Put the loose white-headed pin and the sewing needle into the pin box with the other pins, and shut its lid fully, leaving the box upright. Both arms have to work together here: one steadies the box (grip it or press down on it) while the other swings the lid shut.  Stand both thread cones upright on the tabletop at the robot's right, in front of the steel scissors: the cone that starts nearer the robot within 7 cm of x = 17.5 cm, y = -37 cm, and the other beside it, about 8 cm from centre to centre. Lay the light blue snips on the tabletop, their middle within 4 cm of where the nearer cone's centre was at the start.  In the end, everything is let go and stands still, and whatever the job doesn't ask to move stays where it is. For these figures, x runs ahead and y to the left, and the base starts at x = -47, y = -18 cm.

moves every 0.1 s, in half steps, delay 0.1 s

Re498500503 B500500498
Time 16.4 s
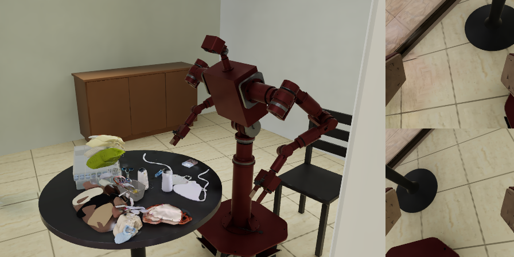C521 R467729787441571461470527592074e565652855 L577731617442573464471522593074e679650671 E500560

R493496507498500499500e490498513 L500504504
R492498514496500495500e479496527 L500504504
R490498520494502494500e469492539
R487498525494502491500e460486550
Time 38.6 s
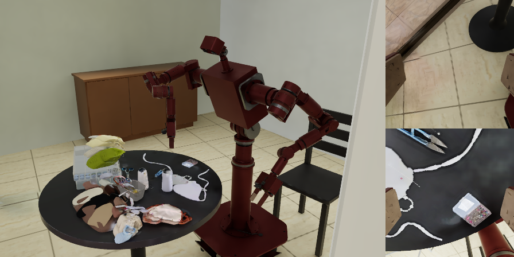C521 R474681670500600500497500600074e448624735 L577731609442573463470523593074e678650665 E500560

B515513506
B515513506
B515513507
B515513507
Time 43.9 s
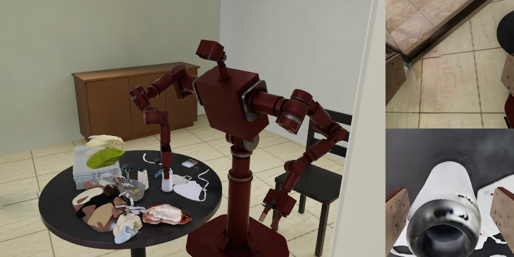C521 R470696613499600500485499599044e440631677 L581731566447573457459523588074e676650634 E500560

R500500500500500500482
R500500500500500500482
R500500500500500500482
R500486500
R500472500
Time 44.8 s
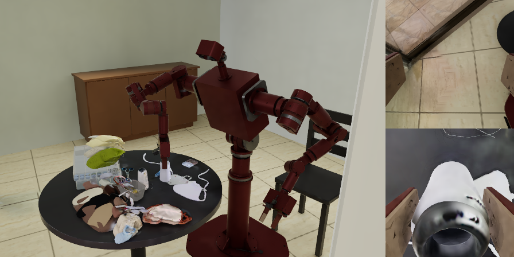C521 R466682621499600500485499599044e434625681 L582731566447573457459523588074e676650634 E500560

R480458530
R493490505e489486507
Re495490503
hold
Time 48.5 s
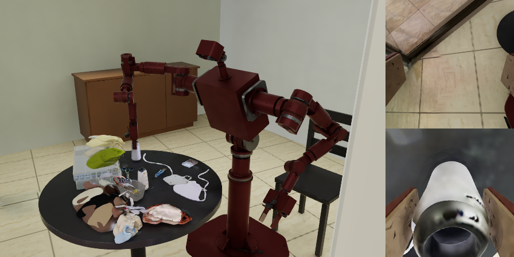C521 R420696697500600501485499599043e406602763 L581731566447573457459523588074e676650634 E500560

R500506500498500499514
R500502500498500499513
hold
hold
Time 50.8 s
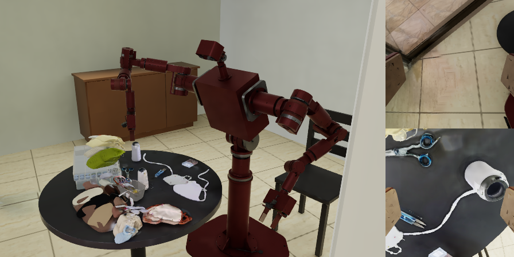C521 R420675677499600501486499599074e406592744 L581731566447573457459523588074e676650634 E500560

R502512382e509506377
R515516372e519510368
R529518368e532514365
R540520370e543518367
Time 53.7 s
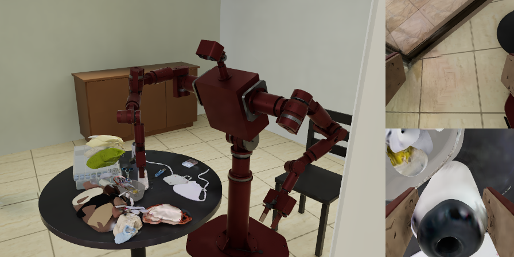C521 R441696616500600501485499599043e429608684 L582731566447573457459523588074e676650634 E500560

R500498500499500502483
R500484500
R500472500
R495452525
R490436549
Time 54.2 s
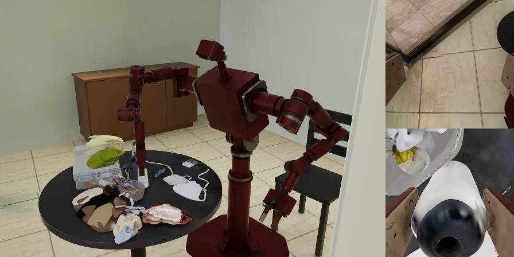C521 R441691617500600500484500599043e427605685 L582731566447573457459523588074e676650634 E500560

R490460531
R495490506
Re499510502
hold
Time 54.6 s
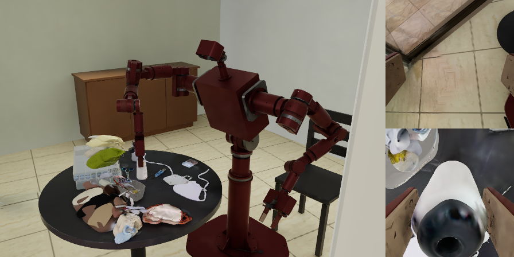C521 R440685621500600500485500599043e424601690 L582731566447573457459523588074e676650634 E500560

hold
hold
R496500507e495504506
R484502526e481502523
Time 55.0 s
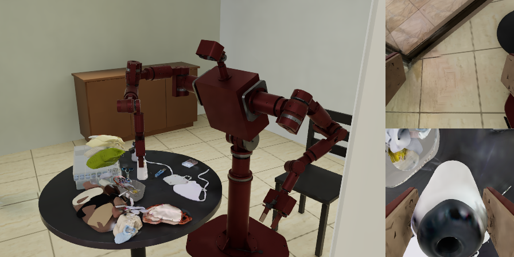C521 R440686622500600500485500599043e422601692 L582731566447573457459523588074e676650634 E500560

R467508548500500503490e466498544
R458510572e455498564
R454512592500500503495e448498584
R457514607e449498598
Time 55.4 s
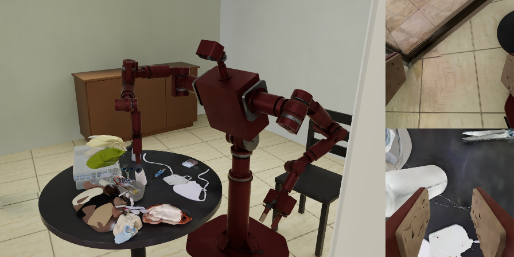C521 R432688637498600501484499599028e415601702 L582731566447573457459523588074e676650634 E500560

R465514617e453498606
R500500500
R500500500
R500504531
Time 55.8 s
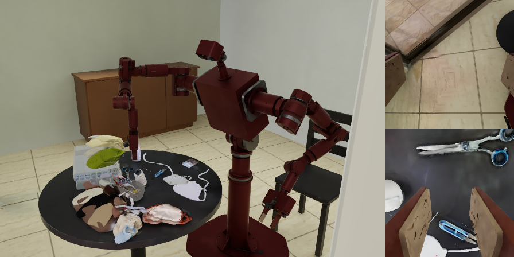C521 R430689648498600500484500599027e409601714 L582731566447573456458523588074e675650633 E500560

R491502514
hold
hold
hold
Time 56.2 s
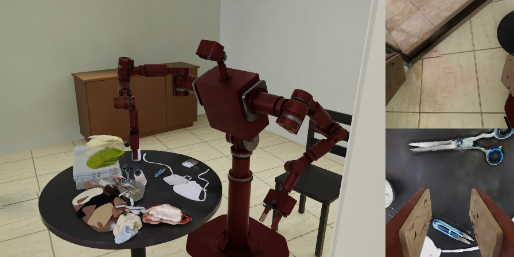C521 R428690651498600501485499599027e408601715 L582731566447573457459523588074e676650634 E500560

R502492488500502500523
R505488478500506500523
R506488477500508500505
R506486477500506500500
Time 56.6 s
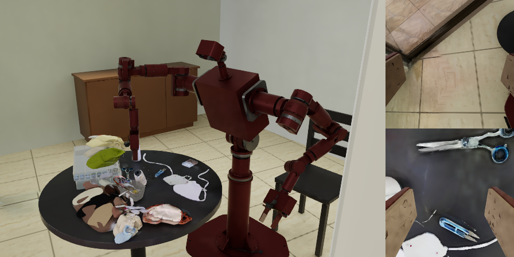C521 R429688647498600501489499599050e409600713 L582731566447573457459523588074e676650634 E500560

R506486477498506499500
R506486477498508499500
R506486477500508500500
R504492485
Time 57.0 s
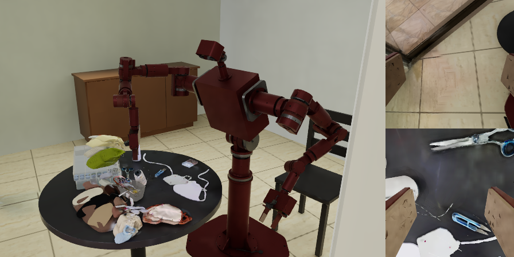C521 R430685642499600500494499600050e411600709 L582731566447573457459523588074e676650634 E500560

R504498485500502500524
R506498477500504500524
R507498472
R506500474500504500500
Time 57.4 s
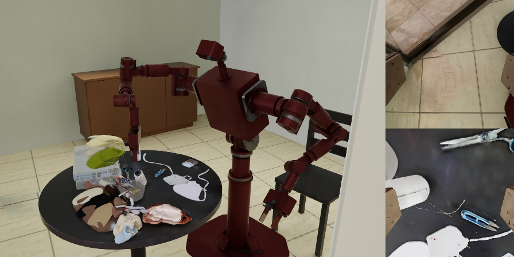C521 R431684637498600500497500600074e413600705 L582731566447573457459523588074e676650634 E500560

R506500474500506500500
R507498472
R506498484
R506500484500504500500
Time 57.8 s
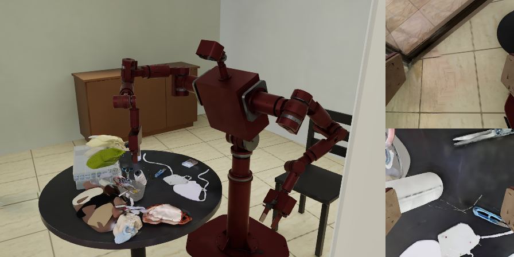C521 R433684632499600500499500600074e416600700 L582731566447573457459523588074e676650634 E500560

R506500477
R509498474500504500500
R506498474500506500500
R506500477
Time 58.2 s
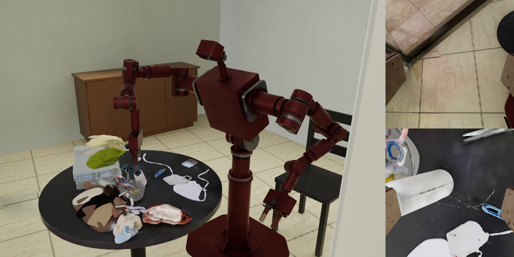C521 R434684627499600500504500600074e419601696 L582731566447573457459523588074e676650634 E500560

R507500480498502499500
R505498481498504499500
R504500483
R506500484500502500500
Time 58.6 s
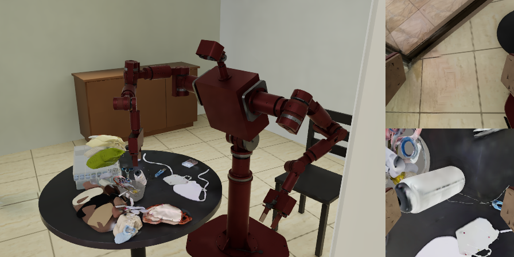C521 R435684623499600500506500600074e421602692 L582731566447573457459523588074e676650634 E500560

R506500487
R505500488500502500500
R502498488
R502498488501502498500
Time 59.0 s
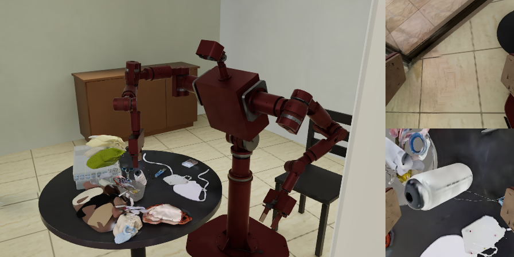C521 R436684620499600500508500600074e423602690 L581731566447573457459523588074e676650634 E500560

R503500490
R504500493
R502500494500502500500
R502500494
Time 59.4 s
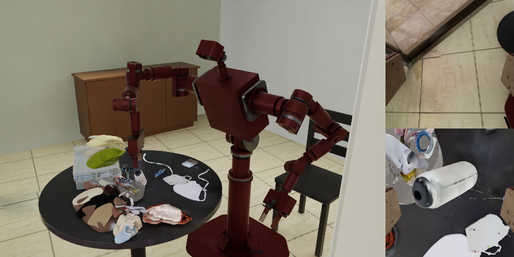C521 R436684618500600500509500600074e425603688 L581731566447573457459523588074e676650634 E500560

R502500494
R502500494
R502500494
R501500496500502500500
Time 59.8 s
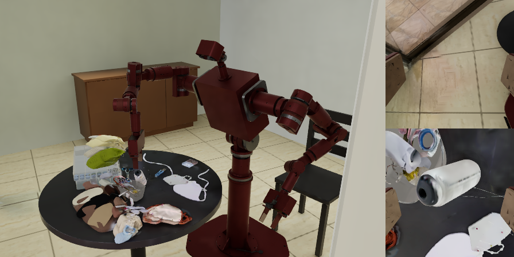C521 R437683617500600500509500600074e426603687 L581731566447573457459523588074e676650634 E500560

R501500496
R501500496
R501500496
R501500496
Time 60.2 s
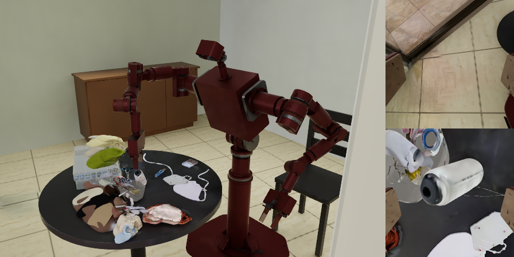C521 R437684616500600500510500599074e427603686 L581731566447573457459523588074e676650634 E500560

R501500496
R501500496500502500500
R501500496
R501498496
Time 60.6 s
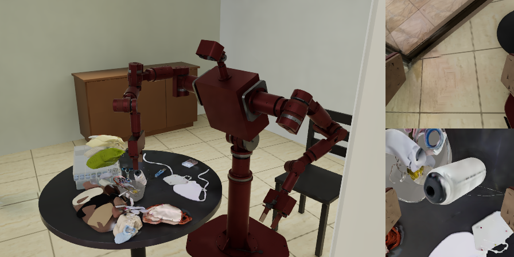C521 R437683615500600500511500599074e427603685 L581731566447573457459523588074e676650634 E500560

hold
hold
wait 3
R500512500
R500524500
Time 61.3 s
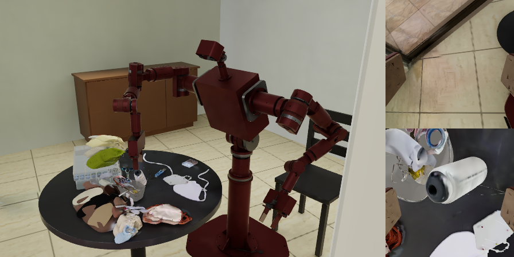C521 R437684615500600500511500599074e428604685 L581731566447573457459523588074e676650634 E500560

R501528498500498500500
R500528497500496500500
R498526499
R500526500
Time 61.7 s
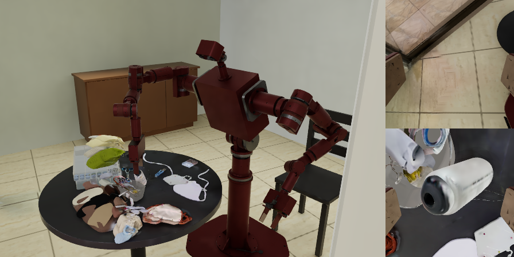C521 R437690615500600500509500600074e428607684 L581731566447573457459523588074e676650634 E500560

R500528500
R500528500
R502526501
R502514501
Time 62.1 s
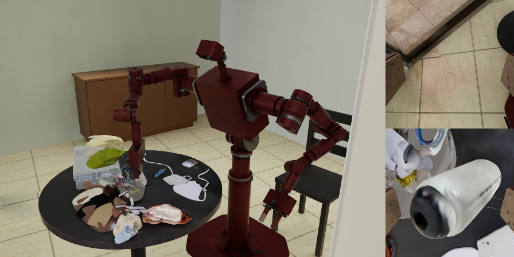C521 R437696615500600500509500600074e428610684 L581731566447573457459523588074e676650634 E500560

R499504510500500500492
R500500518500500500492
R500500518
R499500510
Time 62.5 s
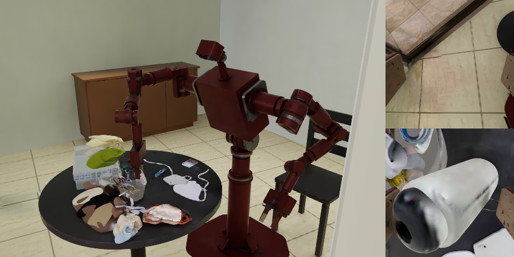C521 R438697617500600500509500600068e426611686 L582731566447573457459523588074e676650634 E500560

R499500510500500500494
R501500514500500500494
R500500516
R500500513
